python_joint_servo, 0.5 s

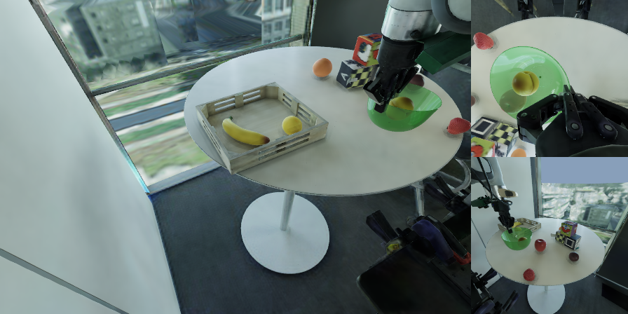R joints 11 -6 -3 -148 -12 142 18, 433 40 124, 0 -12 -99, -1 99 -12, 3. Camera 152 530 448, 66 -25 -71, -43 -90 -8
arm.servo_j([0.185, -0.113, -0.050, -2.589, -0.204, 2.471, 0.307])
arm.gripper.move(0.003)

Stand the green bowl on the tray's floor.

arm.servo_j([0.209, 0.000, 0.017, -2.349, -0.172, 2.318, 0.362])
arm.gripper.move(0.000)
